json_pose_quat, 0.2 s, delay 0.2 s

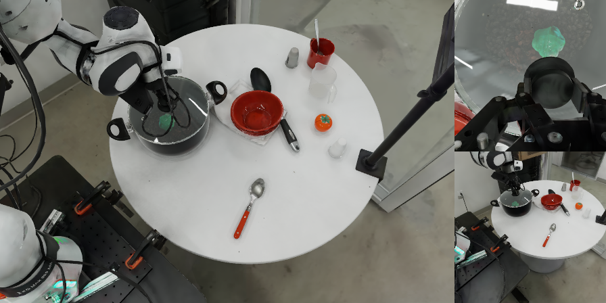R 503 133 150, 14 0 -99, -3 100 0, 46. Camera 189 -379 956, 34 30 -89, 65 -76 0
{"arm": {"position": [0.503, 0.133, 0.150], "rotation": [0.071, -0.014, 0.997, 0.001], "gripper": 0.046}}

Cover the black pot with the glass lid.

{"arm": {"rotation": [0.071, -0.015, 0.997, 0.001], "gripper": 0.070}}
